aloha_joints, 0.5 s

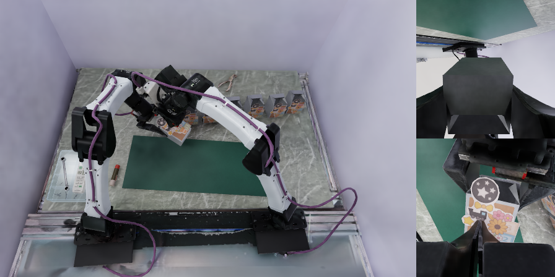R joints 48 125 132 -69 -9 -13, 314 74 208, 19 46 -87, 90 -44 -4, 0. L joints -14 127 108 -81 42 -61, 339 83 145, -29 -62 -73, 81 -57 16, 63. Camera -160 24 952, 48 -9 -87, -8 -100 6
[-0.240, 2.220, 1.890, -1.421, 0.727, -1.073, 0.72, 0.843, 2.183, 2.304, -1.198, -0.165, -0.223, 0.00]

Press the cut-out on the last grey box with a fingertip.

[-0.365, 2.056, 1.849, -1.123, 0.022, -0.754, 0.59, 0.744, 1.781, 1.860, -1.061, -0.153, -0.209, 0.57]
